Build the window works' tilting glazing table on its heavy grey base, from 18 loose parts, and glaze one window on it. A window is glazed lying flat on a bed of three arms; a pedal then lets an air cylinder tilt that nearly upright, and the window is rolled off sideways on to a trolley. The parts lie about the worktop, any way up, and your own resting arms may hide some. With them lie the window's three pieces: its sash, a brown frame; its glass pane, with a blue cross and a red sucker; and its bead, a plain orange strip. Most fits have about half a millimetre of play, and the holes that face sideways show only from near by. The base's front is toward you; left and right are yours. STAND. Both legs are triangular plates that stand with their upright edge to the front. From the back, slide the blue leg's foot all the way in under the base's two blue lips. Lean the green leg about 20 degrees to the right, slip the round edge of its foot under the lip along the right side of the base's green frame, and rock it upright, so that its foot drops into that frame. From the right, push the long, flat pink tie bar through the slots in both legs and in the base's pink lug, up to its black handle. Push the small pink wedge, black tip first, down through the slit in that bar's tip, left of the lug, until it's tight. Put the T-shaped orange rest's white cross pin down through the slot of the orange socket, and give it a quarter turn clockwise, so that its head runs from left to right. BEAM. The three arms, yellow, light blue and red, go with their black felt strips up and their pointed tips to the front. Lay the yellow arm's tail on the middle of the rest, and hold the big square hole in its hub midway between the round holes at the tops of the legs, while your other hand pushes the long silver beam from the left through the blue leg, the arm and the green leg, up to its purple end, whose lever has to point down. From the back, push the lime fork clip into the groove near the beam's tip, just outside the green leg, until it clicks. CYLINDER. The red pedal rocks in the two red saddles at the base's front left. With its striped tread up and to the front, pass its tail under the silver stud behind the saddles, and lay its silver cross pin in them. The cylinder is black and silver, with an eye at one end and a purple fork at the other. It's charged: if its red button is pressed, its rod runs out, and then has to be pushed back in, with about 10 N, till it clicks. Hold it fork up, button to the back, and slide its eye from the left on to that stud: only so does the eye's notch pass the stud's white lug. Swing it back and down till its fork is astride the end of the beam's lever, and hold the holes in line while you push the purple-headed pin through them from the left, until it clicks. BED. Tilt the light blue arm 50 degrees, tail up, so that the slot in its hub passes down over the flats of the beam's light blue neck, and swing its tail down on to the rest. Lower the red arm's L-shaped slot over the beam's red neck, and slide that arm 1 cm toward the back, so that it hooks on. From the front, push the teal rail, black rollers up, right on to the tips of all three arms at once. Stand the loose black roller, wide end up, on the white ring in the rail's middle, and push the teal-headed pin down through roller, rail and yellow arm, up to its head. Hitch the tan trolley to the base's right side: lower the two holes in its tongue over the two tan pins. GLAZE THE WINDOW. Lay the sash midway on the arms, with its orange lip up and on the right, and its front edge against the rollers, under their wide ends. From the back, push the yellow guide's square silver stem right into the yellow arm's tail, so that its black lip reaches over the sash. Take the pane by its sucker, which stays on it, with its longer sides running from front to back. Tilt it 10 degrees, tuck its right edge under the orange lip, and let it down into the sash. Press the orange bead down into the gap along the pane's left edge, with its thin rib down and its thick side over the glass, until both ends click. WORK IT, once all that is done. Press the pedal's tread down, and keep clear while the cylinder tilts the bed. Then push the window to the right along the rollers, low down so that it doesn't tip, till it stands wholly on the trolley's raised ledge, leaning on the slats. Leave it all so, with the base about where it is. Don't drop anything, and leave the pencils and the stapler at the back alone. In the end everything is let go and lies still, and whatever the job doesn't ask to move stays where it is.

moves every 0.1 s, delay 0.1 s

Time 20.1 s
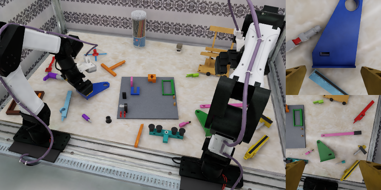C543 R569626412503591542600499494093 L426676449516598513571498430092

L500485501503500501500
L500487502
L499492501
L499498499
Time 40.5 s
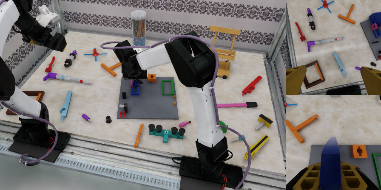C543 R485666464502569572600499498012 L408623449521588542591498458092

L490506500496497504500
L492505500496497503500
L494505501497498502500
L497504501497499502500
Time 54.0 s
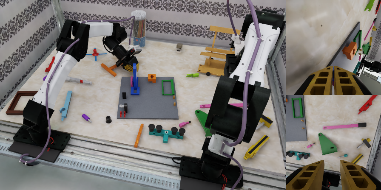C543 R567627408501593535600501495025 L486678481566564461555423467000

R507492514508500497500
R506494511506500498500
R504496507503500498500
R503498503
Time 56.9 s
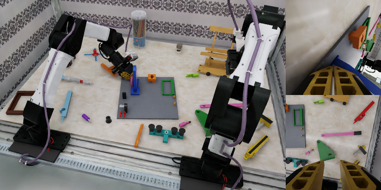C543 R569625412503591542600498495025 L481681471564566460559425470000

L512490498502501496500
L511490498502501496500
L511490498501502495500
L509490497501502495500
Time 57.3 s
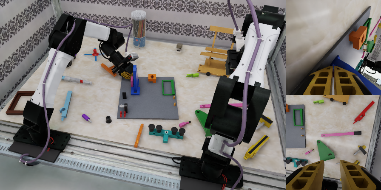C543 R569625411503591542600498495025 L482680471563567461559426469000

L507491498500501495500
L505492499500501496500
L504493499499500496500
L502495500
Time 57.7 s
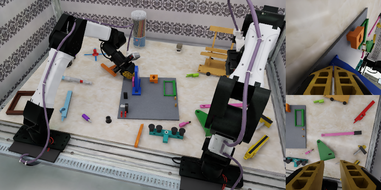C543 R568625411503591542600499495025 L484680471564566462558425468000

L502496500
L501497500
hold
hold
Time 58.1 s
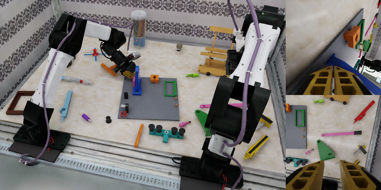C543 R568626411503591542600499495025 L485678470566564461555423469000

L498501501
L498501501
L498501501
L498502501
L498502501
L498502501
L498502501
L500500505
L501499510500501500500
L503492510499501500500
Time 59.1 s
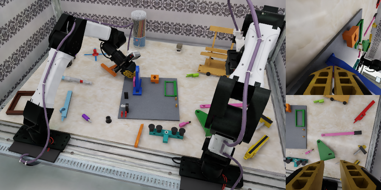C543 R568626411503591542600499495025 L485677470567563461555423469000

L504488510499502501500
L503497509497502504500
L496508510496502508500
L489528512494500511500
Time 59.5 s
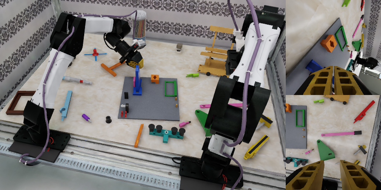C543 R568626411503591542600499495025 L493662474571559462544420459000

L483546510492499513500
L480555505490498515500
L480554505491498514500
L481549507493498513500
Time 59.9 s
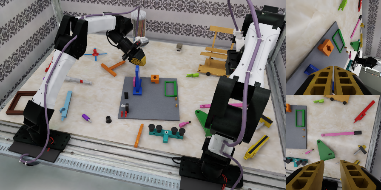C543 R568626411503591542600499495025 L494664475570559460544420459000

L482546508495498512500
L482547508495497512500
L481548507494497512500
L481548508494497512500
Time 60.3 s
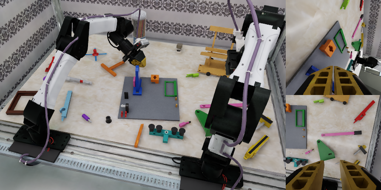C543 R568626411503591542600499495025 L494666475569559459544420459000

L481547508495497512500
L481545508495497512500
L481542508496497511500
L481541508496497511500
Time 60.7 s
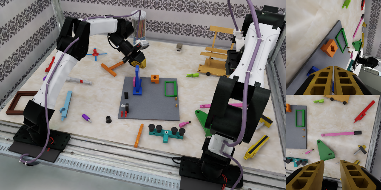C543 R568626411503591542600499495025 L494667475569559458545420460000

L481541508496497511500
L482540507496498511500
L485533506497498510500
L487520506499498507500
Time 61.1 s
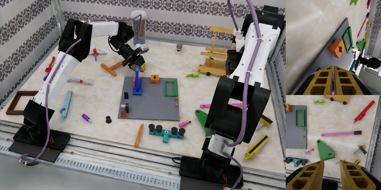C543 R568626411503591542600499495025 L493676475565562457550421463000

L491506504500499504500
L496498502
L499497499
L501497498
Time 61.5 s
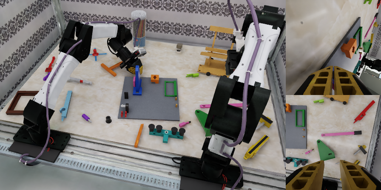C543 R568626411503591542600499495025 L490678477564564458553424463000

L501499498
L501499498
L501499499
L501499499
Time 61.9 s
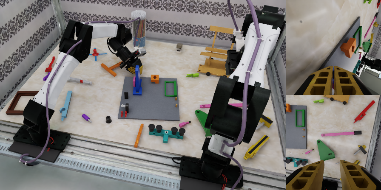C543 R568626411503591542600499495025 L490678476563564457553424464000

L502499499
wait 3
L499499496499499500500
L498498491
L498499487
L500494488
L502488491504498498500
L504488491504499498500
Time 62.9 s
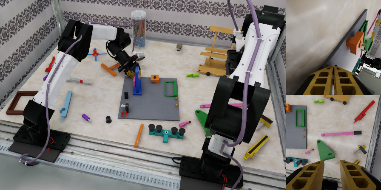C543 R568626411503591542600499495025 L487681472563563455555423468000

L505488492504499498500
L506488494504500498500
L505489492502500499500
L505489490
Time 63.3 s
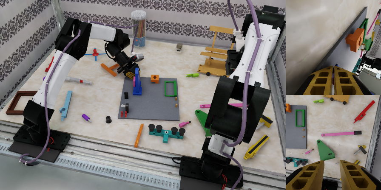C543 R568626411503591542600499495025 L487681471563564456555423467000

L505488493
L504487495502500499500
L505487495
L505488495
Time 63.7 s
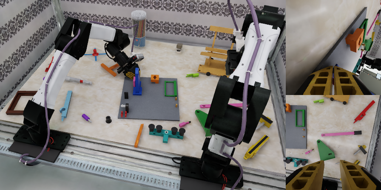C543 R568626411503591542600499495025 L487681471564564457555423467000

L505487495
L505487495
L505488495
L505487495
L504489495
L503491496
L501496497
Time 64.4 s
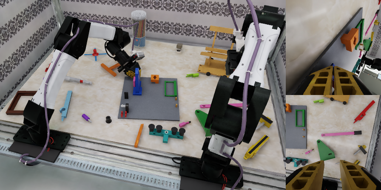C543 R568626411503591542600499495025 L488678470564564458554423465000

L500501497
L499502498
L499502498
L499502498
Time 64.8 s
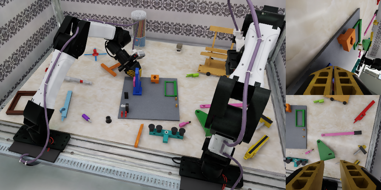C543 R568626411503591542600499495025 L489677470564564458554423465000

L499501498
L499502498
L499501498
L499501498
L499501498
L499502498
R499511499498499500540 L500501503
R498522499496497500540 L501500509500500501500
R497536498494495499540 L497496511501500501500
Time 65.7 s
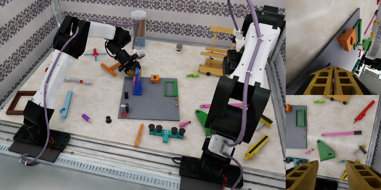C543 R568627411503592540600499495065 L489677470564564458554423465000

R498546499493493498528 L494495513503500501500
R499541502496492496518 L491498514504500501500
R499539502497491495500 L485492519508499501500
R498540501498491495500 L480485523512498501500
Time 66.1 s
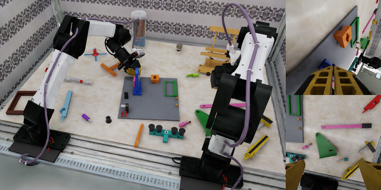C543 R567641409500595530600500501092 L488675469563564456555423467000

R497543498497491496500 L474478525514497502500
R496540494497492496500 L466469527517496503500
R495536493497492497500 L462464527520496503500
R494534492497492497500 L460465526520497504500
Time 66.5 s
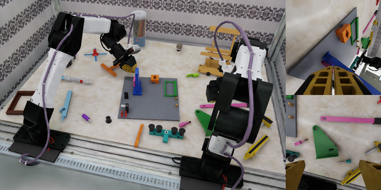C543 R565653406499597523600499508092 L482669471562568462558427464000

R495530491498493498500 L459468523519497505500
R495527491498494498500 L458472521519497506500
R495524491498495498500 L456474518518496507500
R495521492499495498500 L455473517518496507500
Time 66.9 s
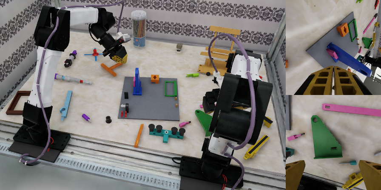C543 R563663402498599517599500514092 L470658474561575474562435457000

R495520492499495498500 L455471517518496507500
R496518492499496499500 L455472515518496507500
R497516493499496499500 L454473512518496508500
R497515494499496499500 L453474509518496509500
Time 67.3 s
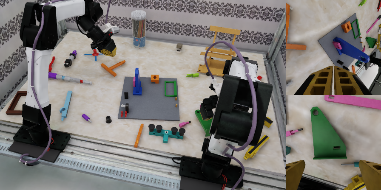C543 R562668400497599514599500517092 L459649474558580485567443453000

R497514494499496499500 L453475509518495509500
R496513493499497499500 L453476507517495510500
R496512493499497499500 L452477505517495510500
R497512493499497499500 L452478504517495511500
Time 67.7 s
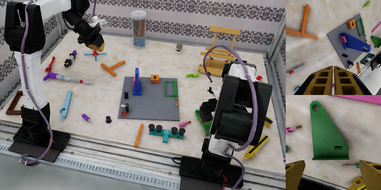C543 R561670398497599512598500519092 L447641471553585497573453451000

R498509495 L451479501517495511500
R498507496 L451479499517494512500
R498506497 L452481498516494512500
R498506497 L452482496516494513500
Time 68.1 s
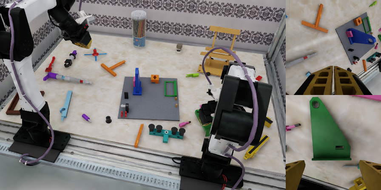C543 R561671398498599512598500519092 L436635467547588507578462450000

R498506496 L452483494516493513500
R498506496 L454484494515493513500
R498504497 L454484492515493513500
L456485492515493514500
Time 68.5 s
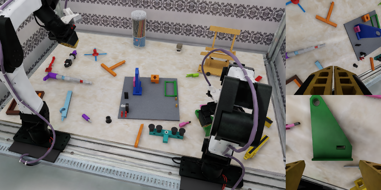C543 R560673397498599512598500520092 L424629459538590520584475452000

L464490497512494512500
L467490498511494512500
L469492501511494511500
L472494503510495510500
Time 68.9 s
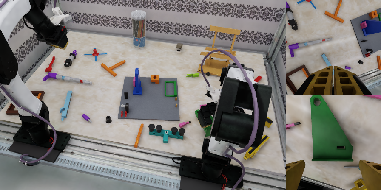C543 R560673397498599512598499521092 L417627453531591526588483455000

L474492504510495509500
L476492505510496509500
L476493506509496509500
L478493506509496509500
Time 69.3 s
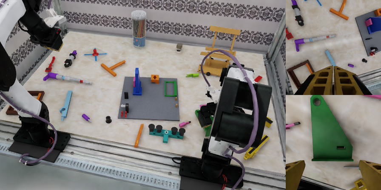C543 R560673397498599512598499521092 L413627449527592529589488457000

L479493507509496508500
L479494508509496508500
L481494510508496507500
L482493510508496508500
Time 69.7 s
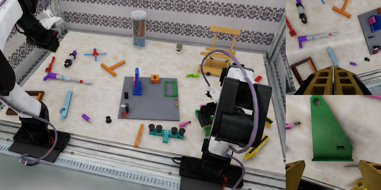C543 R560673397498599512598499521092 L411626446524592531590490458000

L482493510508496508500
L482494510508496507500
L483494511508496507500
L485494513508497506500
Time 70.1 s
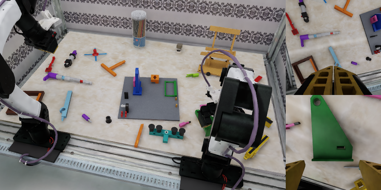C543 R560673397498599512598499521092 L410626445522592533591492459000

L486493514507497506500
L486493515507497506500
L486493515507497506500
L488493515507498505500
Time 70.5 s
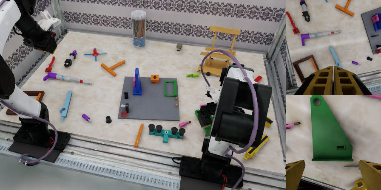C543 R560673397498599512598499521092 L408627445520592533592494460000

L492492514507499503500
L496493512506500502500
L499494509505500501500
L500495507503500500500
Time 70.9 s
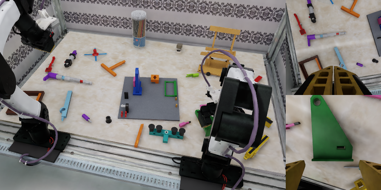C543 R560673397498599512598499521092 L406626447517592536592499461000

L501496504
L501497502
hold
hold
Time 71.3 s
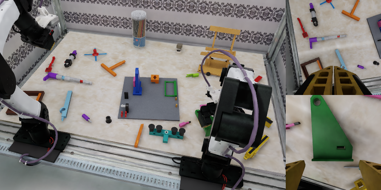C543 R560673397498599512598499521092 L406624449517590539592500461000

L501502499
L501502499
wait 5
R500505500
R500510500
R501513503
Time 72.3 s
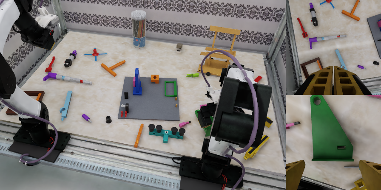C543 R560674396498599512598500521092 L406625449517591539592500461000

R502512507502500499500
R502512508
R501512506
R502512505
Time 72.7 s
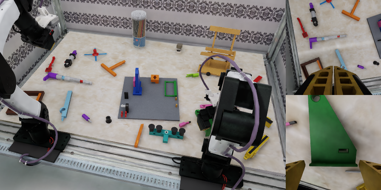C543 R560677397498599513598499522092 L406625449517591539592500461000

R502511504
R502510504
R502510504
R501510504
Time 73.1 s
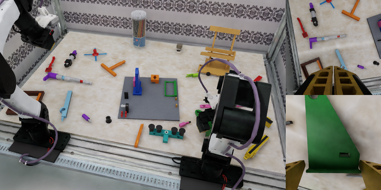C543 R560680397498599513598499522092 L406625449517591539592500461000

R501510504
R501507504
R502505503
R502503503
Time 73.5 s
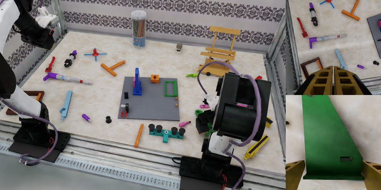C543 R560682398498599513597498523092 L406625449517591539592500461000

R501503502
R501503501
R501503501
R501502500
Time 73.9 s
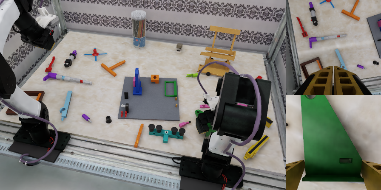C543 R560683398499599513598498522092 L406625449517591539592500461000

hold
hold
hold
R500500500499500501460
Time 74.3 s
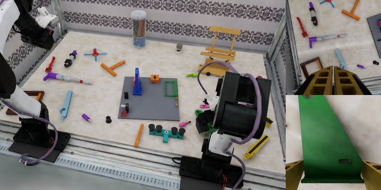C543 R560683398499599513598498521092 L406625449517591539592500461000

R500500500499500501460
R500500500499500501460
R500500500499500501460
R500500500499500501460
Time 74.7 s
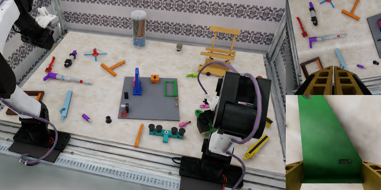C543 R560683398499599513598498521084 L406625449517591539592500461000

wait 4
L509498507501500499540
L517495513502501497540
L528491520503500495526
L534485527506498494500
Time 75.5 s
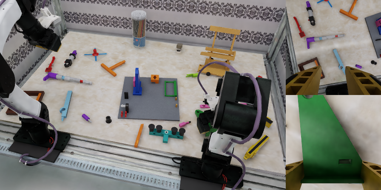C543 R560683398499599513598498521084 L410626449519592535591496460040

L536481531508497493500
L537480531508496492500
L538481529508495491500
L541481528508496491500
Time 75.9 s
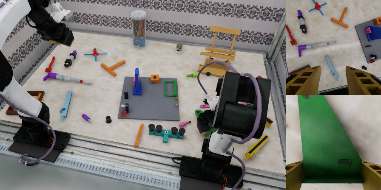C543 R560683398499599513598498521084 L423623455525589537591491459041

L531483523507496492500
L532483521507497492500
L536483519507498492500
L546482517507500491500
